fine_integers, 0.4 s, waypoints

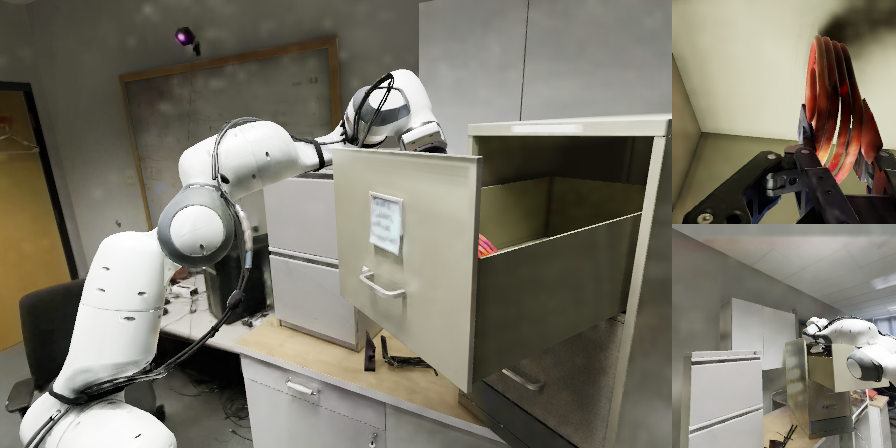R 510 -363 576, -26 -46 -85, 90 -44 -4, 31. Camera -168 -547 789, 80 54 -26, 54 -84 -5
50968,-36334,57635,23700,14891,-7051,3050

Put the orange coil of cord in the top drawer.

50473,-35940,56635,23944,14980,-6861,5810
